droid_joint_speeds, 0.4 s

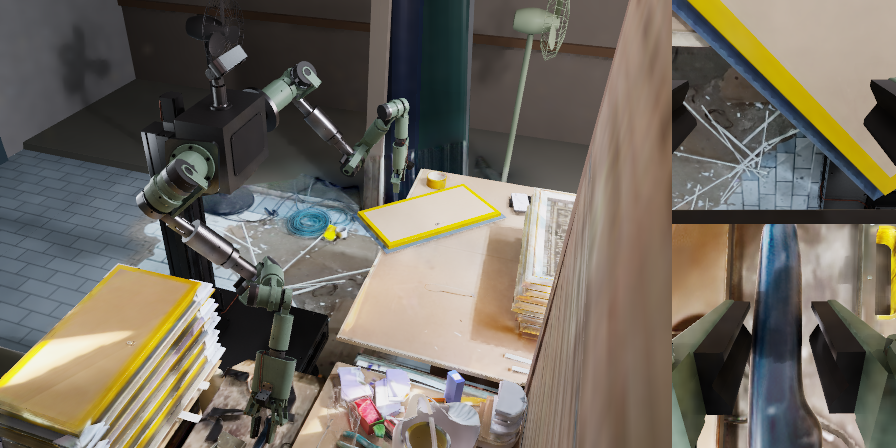R joints 135 -108 -18 -109 -59 81 27, 391 -698 44, 2 -57 -82, -100 3 -4, 29. L joints 49 81 -88 -107 -30 141 -37, 420 454 103, 2 1 -100, 3 -100 -1, 75. Camera 863 -1476 1272, -28 78 -56, 94 34 0

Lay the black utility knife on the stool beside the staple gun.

[0.02, -0.05, 0.21, -0.04, -0.05, -0.17, -0.11, 0.91, 0.00, 0.00, 0.00, 0.00, 0.00, 0.00, 0.00, 0.00]
